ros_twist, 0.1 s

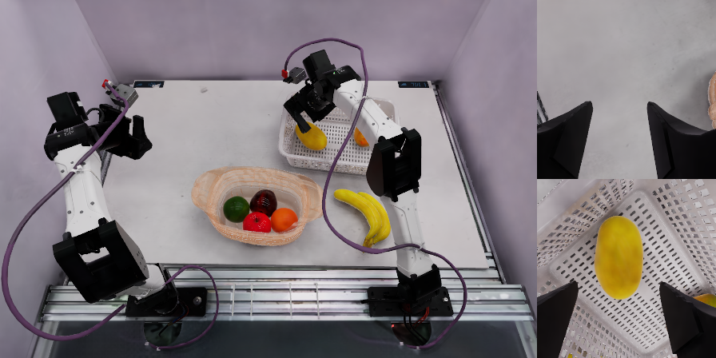R 502 -82 119, 42 25 -87, 68 -73 11, 83. L 340 369 240, 74 -34 -59, -41 -91 0, 59. Camera -204 30 933, 52 2 -85, 0 -100 -2

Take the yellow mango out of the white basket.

right_twist: {linear: {x: 0.001, y: -0.002, z: -0.003}, angular: {x: 0.00, y: 0.00, z: 0.00}}
right_gripper: {position: 0.084}
left_twist: {linear: {x: 0.000, y: 0.000, z: 0.000}, angular: {x: 0.00, y: 0.00, z: 0.00}}
left_gripper: {position: 0.059}
